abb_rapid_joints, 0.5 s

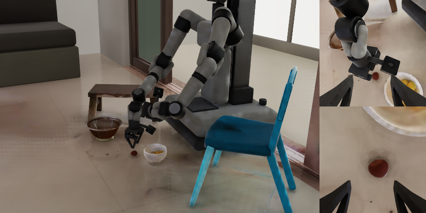R joints -26 -1 -51 -58 -67 -8 -70, 448 42 60, -1 -2 -100, 62 78 -2, 55. L joints -55 41 -90 -46 46 -67 -57, 411 166 262, -7 -88 -47, -92 24 -32, 49. Camera 931 1690 885, -33 -88 -34, -94 35 0
T_ROB_R: MoveAbsJ [-26.3,-0.6,-51.3,-57.7,-67.4,-8.2,-70.3], vmax, fine, tool0;
T_ROB_R: g_MoveTo 55.3;
T_ROB_L: MoveAbsJ [-54.7,41.2,-90.5,-46.0,45.9,-66.7,-57.5], vmax, fine, tool0;
T_ROB_L: g_MoveTo 49.0;

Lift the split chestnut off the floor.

T_ROB_R: MoveAbsJ [-26.0,-1.8,-50.8,-56.4,-68.1,-8.7,-69.6], vmax, fine, tool0;
T_ROB_L: MoveAbsJ [-57.2,43.6,-93.2,-53.6,59.0,-45.9,-65.8], vmax, fine, tool0;
T_ROB_L: g_MoveTo 48.6;
